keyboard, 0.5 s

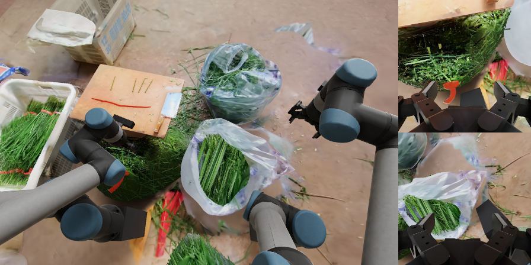R 364 665 320, 1 100 -2, 74 -2 -67, 85. L -345 878 328, 0 100 0, 92 0 -39, 85. Camera 1369, -1 91 42, 100 1 0

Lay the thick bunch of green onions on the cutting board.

L> d145 f25 w53
